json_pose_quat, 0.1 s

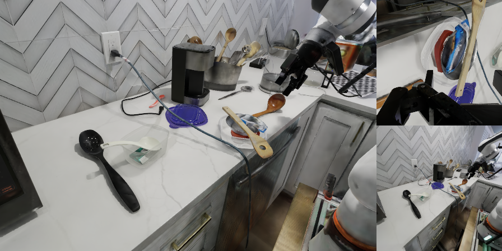R 310 -259 182, 24 59 -77, 26 72 64, 77. Camera 157 520 462, 48 -70 -53, -80 -59 5
{"arm": {"position": [0.310, -0.259, 0.182], "rotation": [0.071, 0.168, 0.926, 0.332], "gripper": 0.077}}

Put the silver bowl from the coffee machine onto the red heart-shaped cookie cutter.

{"arm": {"position": [0.307, -0.259, 0.183], "rotation": [0.060, 0.172, 0.927, 0.328], "gripper": 0.087}}
